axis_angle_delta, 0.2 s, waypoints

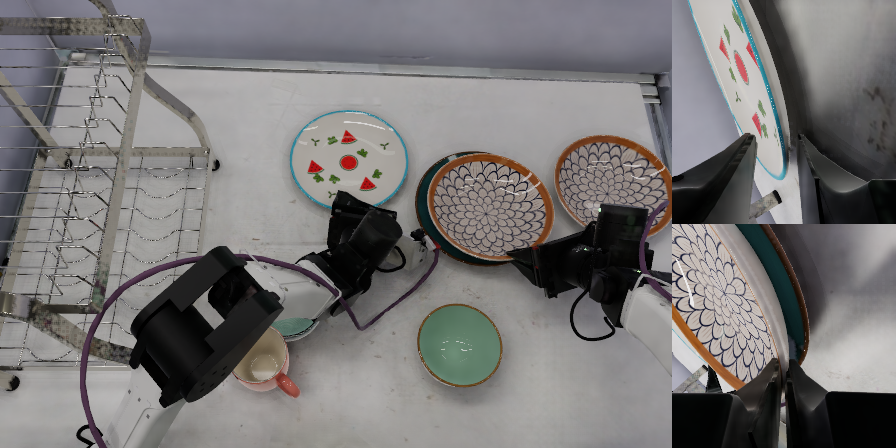R 353 -256 63, 57 22 -79, -75 -26 -61, 4. L 453 14 22, 85 -13 -50, -50 7 -86, 30. Camera -9 25 908, 43 0 -90, 3 -100 1

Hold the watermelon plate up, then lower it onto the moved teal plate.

right position: 1.6 0.2 3.4; rotation: 0.17 -0.97 0.14 5.9; gripper: 0.0
left position: 0.4 0.2 -0.2; rotation: 0.37 0.86 -0.36 1.9; gripper: 3.1
